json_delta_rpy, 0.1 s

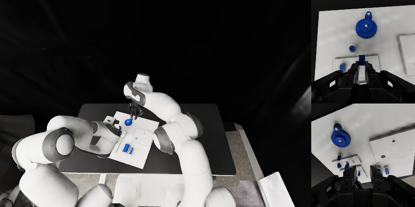R 594 99 154, -37 29 -88, -62 -78 0, 27. L 528 224 69, 42 -20 -88, -42 -91 0, 11. Camera -62 -61 1132, 62 0 -79, -3 -100 -2

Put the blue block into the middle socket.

{"right": {"position": {"x": -0.4, "y": -5.1, "z": 2.3}, "rotation": {"roll": 0.1, "pitch": 0.0, "yaw": 0.3}, "grip": 0.80}, "left": {"position": {"x": -0.9, "y": 1.7, "z": -2.7}, "rotation": {"roll": -0.1, "pitch": -0.2, "yaw": 0.9}, "grip": 0.00}}
